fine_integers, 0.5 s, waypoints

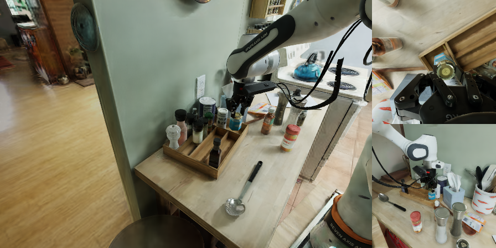R 517 -115 125, -2 0 -100, 19 98 0, 48. Camera 40 527 592, 67 -48 -56, -58 -81 0
51748,-11488,12467,-2984,-31095,50,4787

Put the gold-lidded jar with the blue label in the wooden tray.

52749,-11840,8039,-2856,-31264,50,822
